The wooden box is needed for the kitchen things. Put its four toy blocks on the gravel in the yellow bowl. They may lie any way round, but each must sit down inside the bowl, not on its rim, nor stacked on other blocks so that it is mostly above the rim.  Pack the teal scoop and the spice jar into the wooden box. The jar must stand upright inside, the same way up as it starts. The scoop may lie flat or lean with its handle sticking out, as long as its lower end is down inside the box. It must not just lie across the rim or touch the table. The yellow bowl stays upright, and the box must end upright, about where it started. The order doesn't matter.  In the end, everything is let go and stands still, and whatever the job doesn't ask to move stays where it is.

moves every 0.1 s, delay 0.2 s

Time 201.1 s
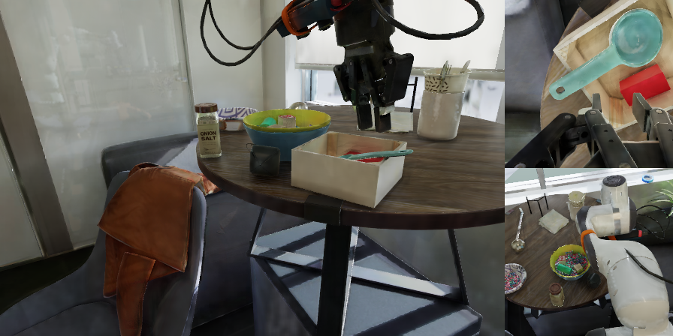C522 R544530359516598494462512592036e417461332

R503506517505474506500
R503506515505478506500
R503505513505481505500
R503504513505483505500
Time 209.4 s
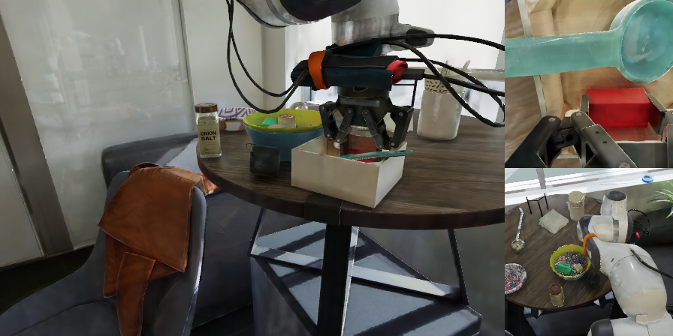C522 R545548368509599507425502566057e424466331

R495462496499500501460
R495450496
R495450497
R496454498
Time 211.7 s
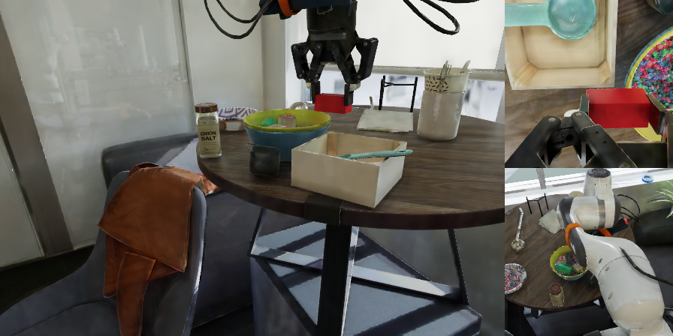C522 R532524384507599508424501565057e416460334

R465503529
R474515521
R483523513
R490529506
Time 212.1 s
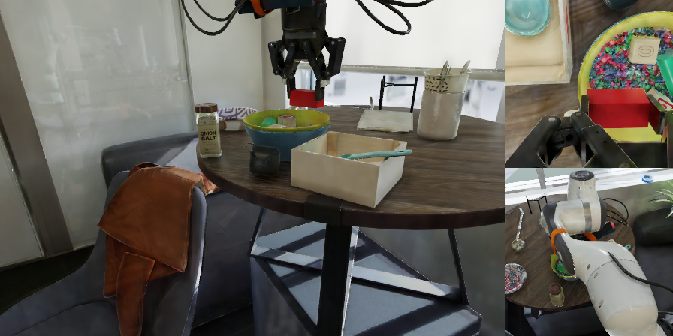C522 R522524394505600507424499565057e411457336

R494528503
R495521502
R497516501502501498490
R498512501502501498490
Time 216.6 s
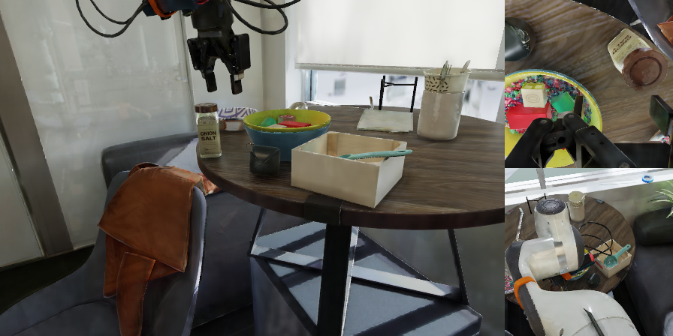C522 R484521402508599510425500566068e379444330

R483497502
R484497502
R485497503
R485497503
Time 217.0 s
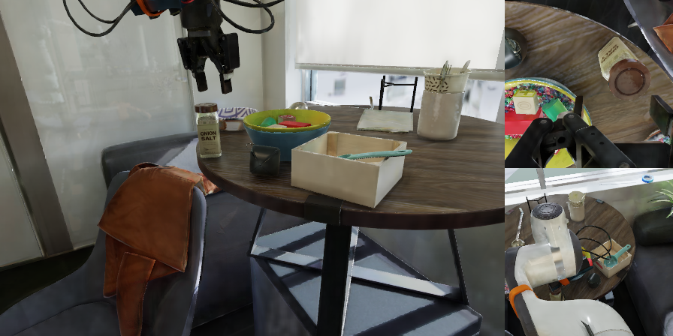C522 R480520402508599510425500566068e376443329

R486497503
R489497502
R492497502
R494497502
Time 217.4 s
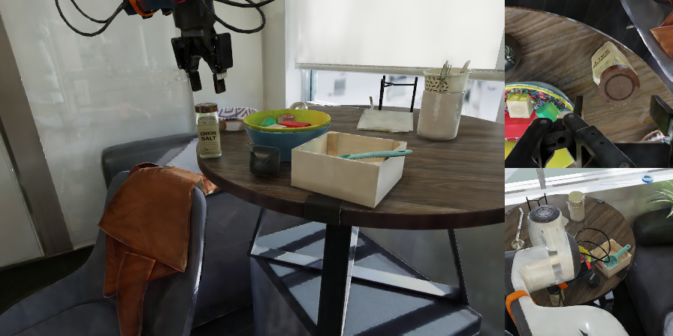C522 R478520402508599509425500566068e374443328

R496498502
R496498502
R496498502
R496498502
R497498501
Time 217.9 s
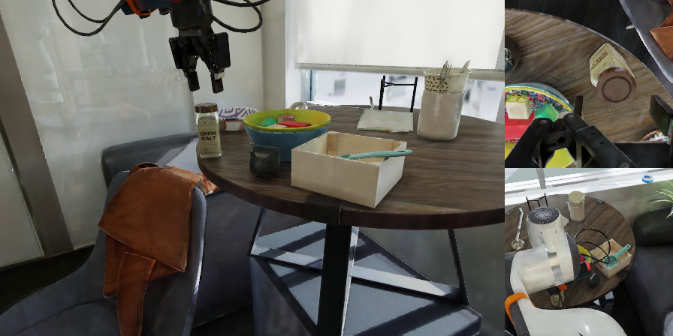C522 R477520402508599509425500566068e373443328

R498498500
hold
hold
hold
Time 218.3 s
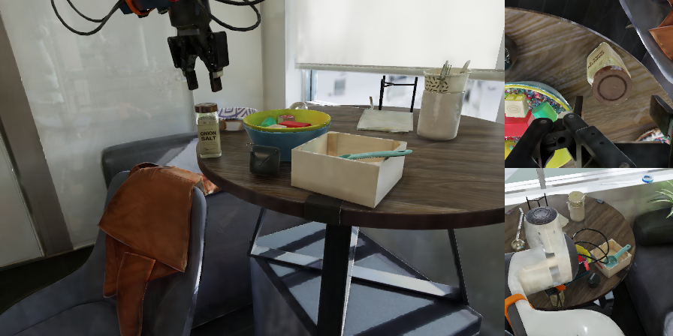C522 R476519403509599509425500566068e373443328

hold
hold
hold
hold
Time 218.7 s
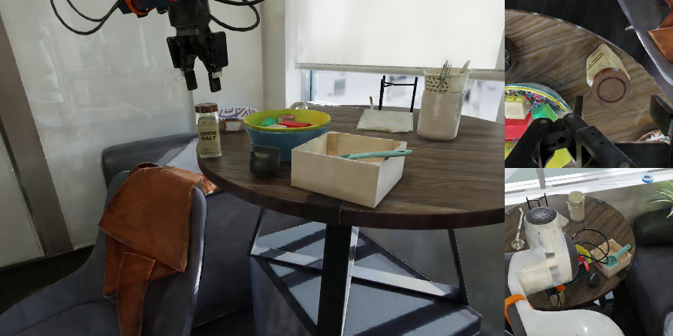C522 R476520403508599509425500566068e373443328

hold
R502507500
R502514499
R502515499
R502519500
R504520502
R505520503
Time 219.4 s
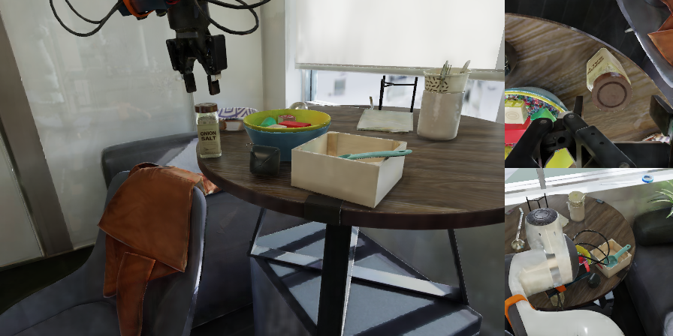C522 R475521402507599508425500566068e373443328

R506517504
R507516505
R507515505
R507516505502499498500
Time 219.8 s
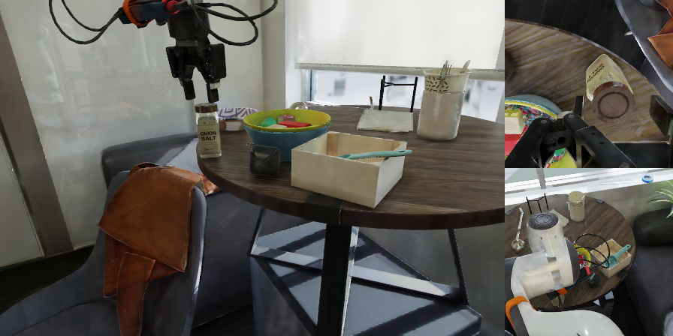C522 R474525401506600508425499566068e373443328

R507517505
R506516505
R506513505502499498500
R506510506502499498500
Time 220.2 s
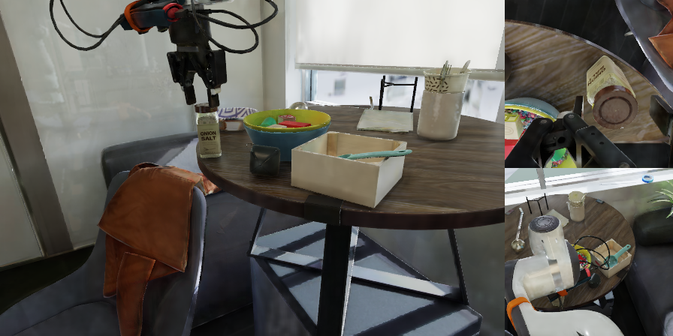C522 R475527401506600508425499566068e373443328

R506508506502499498500
R506507506502499498500
R506507506502499498500
R506507506502499498500
R505506505
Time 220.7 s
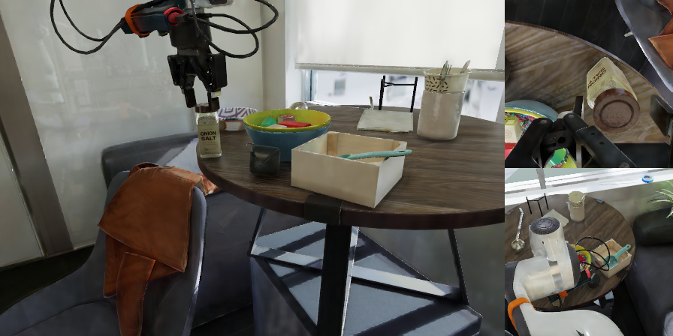C522 R475528401506600508425499566068e374443328

R503505504
R501502502
hold
hold
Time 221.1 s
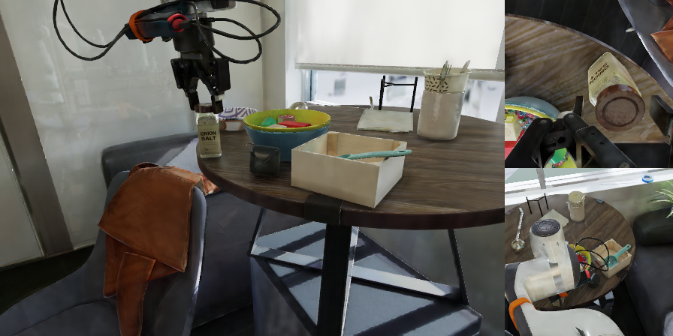C522 R476530403507599509425499566068e375443329

hold
hold
R499498500500500499460
R500497500500500499460
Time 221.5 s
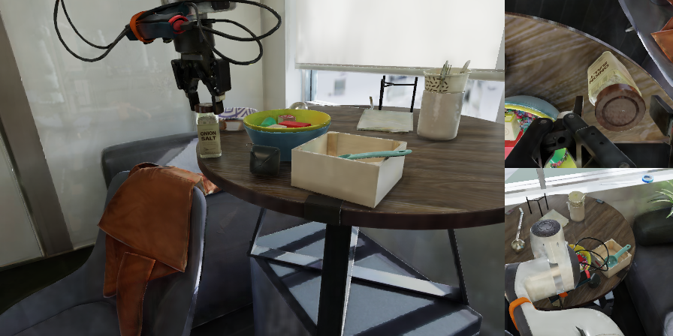C522 R476530403507599509425499566068e375443329

R499496499500500500460
R499496499500500500460
R499485499500500500460
R499475499500500500460
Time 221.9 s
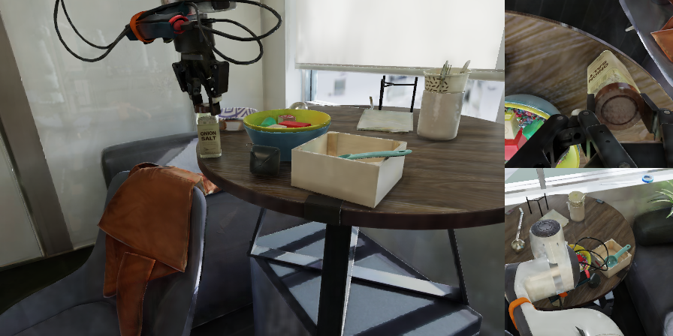C522 R476530403507599510424499566046e375443329

R499459498500500500460
R498446497
R497444496
R497448495
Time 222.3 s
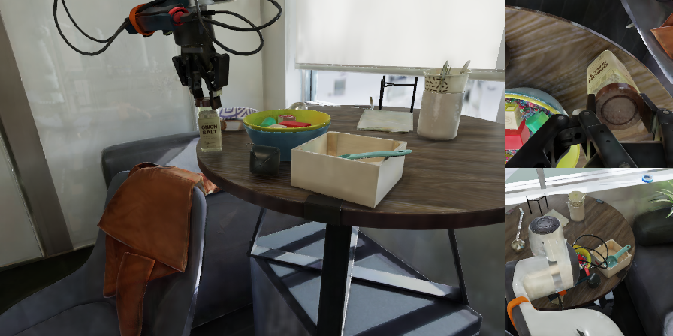C522 R477524404509599510424500565046e374443328

R497464495
R498479495
R498489495498501503490
R499494494498501503490
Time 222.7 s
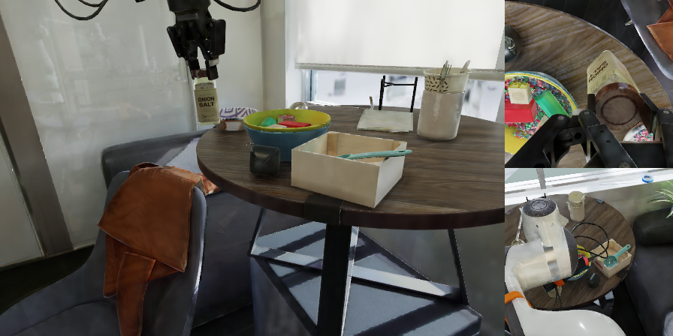C522 R476512404510599511424500565046e372443328

R499494495498501502490
R501495496
R501496498
R501499499
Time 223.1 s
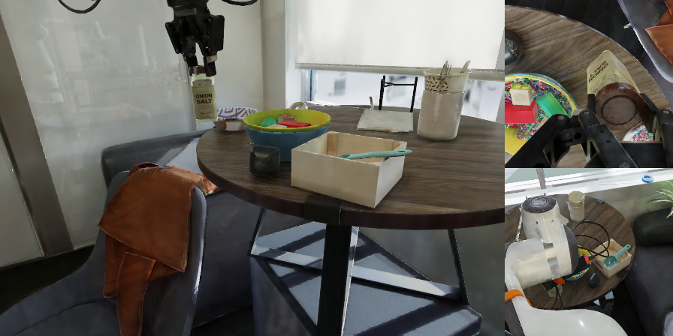C522 R476511403508599510424500565046e372443328

hold
R502501500
R502501500
hold
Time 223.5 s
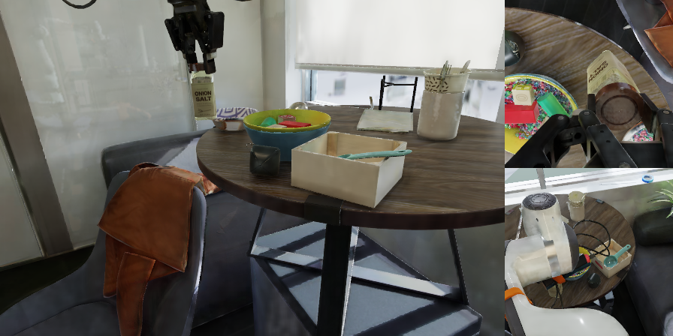C522 R476510403508599510424499565046e372443328

hold
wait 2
R510496493500503500490
R519491488500504500490
R531490482500507500490
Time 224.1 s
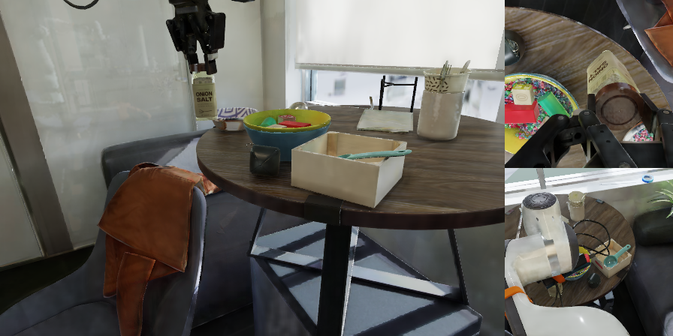C522 R476510403508599510425499566046e373443328

R539491478500508500490
R542494477499509501490
R544496477499510501490
R544497478500511501490
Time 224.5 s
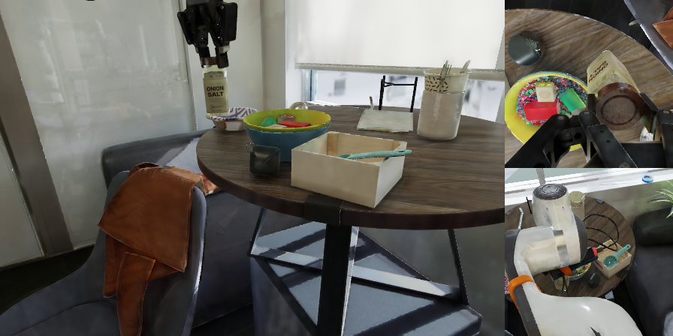C522 R486507396509599509430500571046e377444328

R545497479500511501490
R545498479500511501490
R545498479500511501490
R545498479500512501490
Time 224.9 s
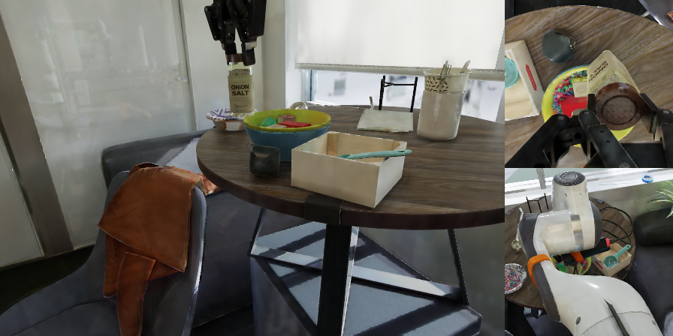C522 R497506389509599508437500578046e384445329

R545499479500512501490
R545499478500512501490
R545499478500512501490
R546500478500512500490
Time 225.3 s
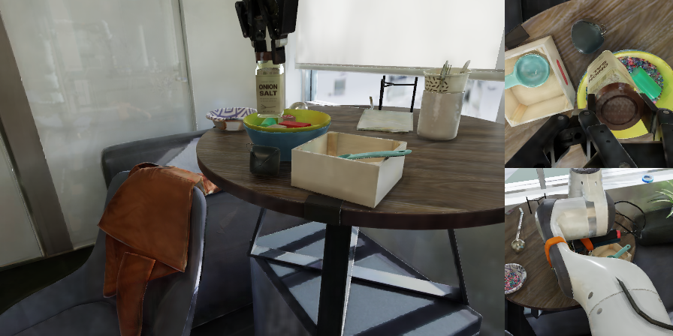C522 R511506381510599506449500586046e394448330

R546500479501512500490
R546501479501512500490
R546502479501511501490
R547503478500511500490
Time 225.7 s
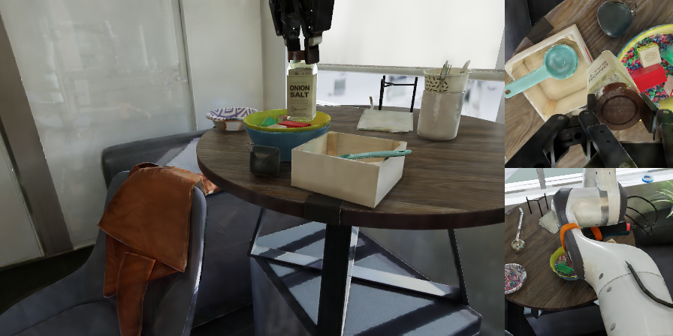C522 R522506374511599505459500591046e403452331

R547504478500510500490
R547510479501510499490
R545515480501509499490
R542518482501508499490
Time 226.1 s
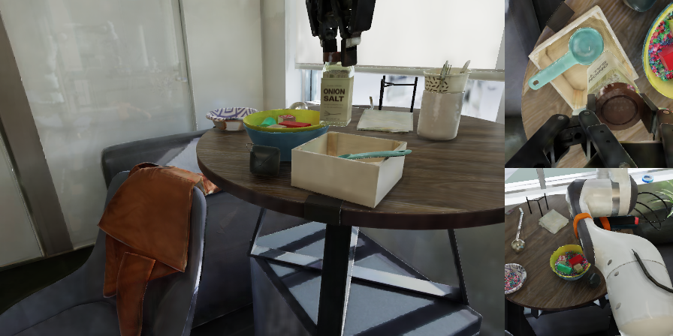C522 R534507367511599503470500595046e413458331

R529526489501506500490
R518531495501503500490
R510531500
R507527502501500499490
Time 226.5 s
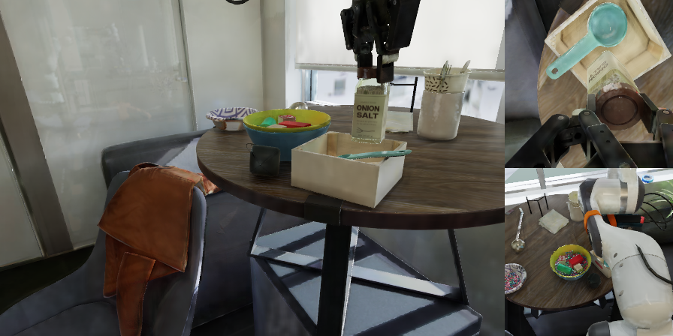C522 R545515361510599503478500597046e422465332

R504521501
R502518500
R501516500
R501515500
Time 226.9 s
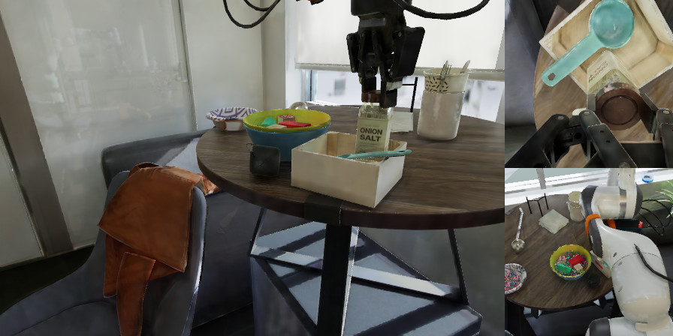C522 R546522362509600503478500597046e424467332

R500514499
R500513499
R500512499
R499512499
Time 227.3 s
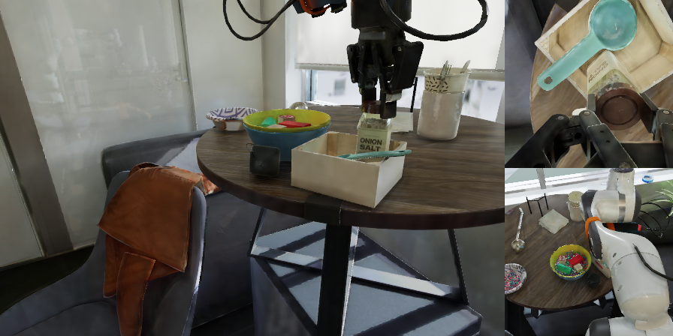C522 R547526362509600503478500597046e424467332

R499509498
R499506498
R499503498
R499502498
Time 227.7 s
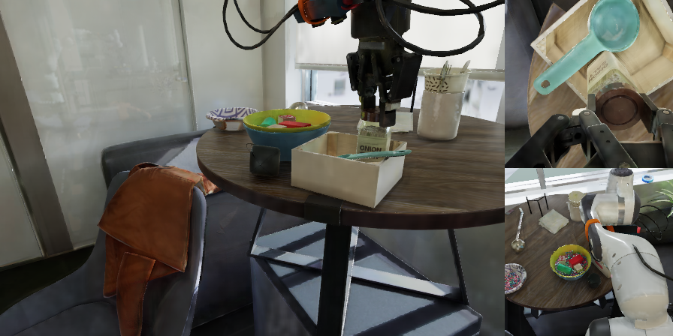C522 R547529362509600503477500597046e424467332

R499502498
R499502498
R496502498
R494502498
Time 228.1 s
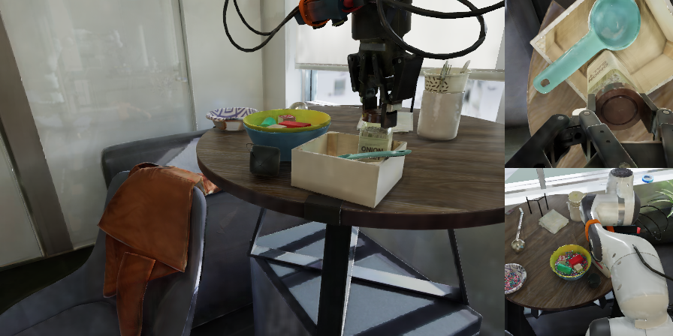C522 R548529362511599503478500597046e424467332

R493503499
R494503500
R497503501
R499502502
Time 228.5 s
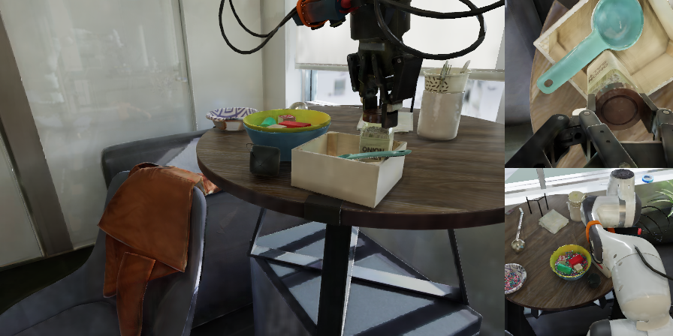C522 R547529361512599503478500598046e423465331

R501501502
R501501502
R501501502
R502501501
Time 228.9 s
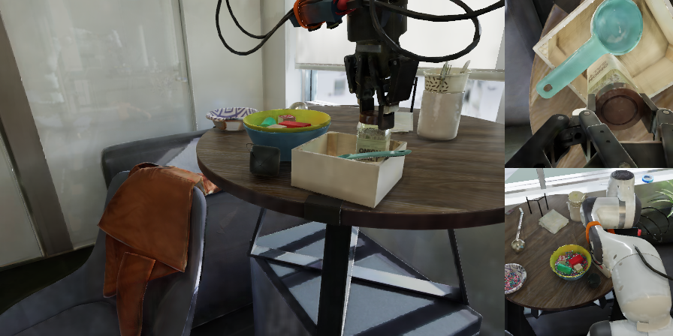C522 R546529361511599503478500597046e422464331

R502500501500500501517
R502499501500500501517
R502498501500500501517
R502497501500500501511
R501488501
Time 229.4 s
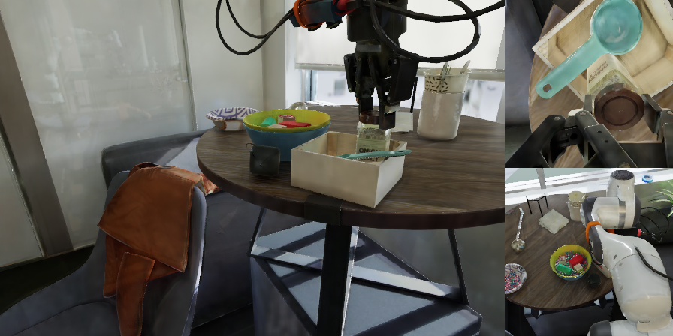C522 R546529361512599503478500597056e422464331

R501480500
R495468499
R488460497
R484461496
